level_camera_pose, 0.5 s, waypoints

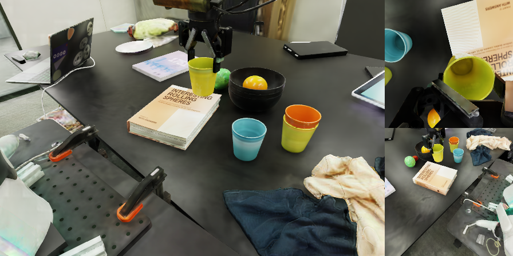R 23 224 567, 0 100 1, -75 -1 66, 78. Camera 401, -1 59 81, 100 2 0
R506556392500600501425499566078

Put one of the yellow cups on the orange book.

R490569397500600501415500552038
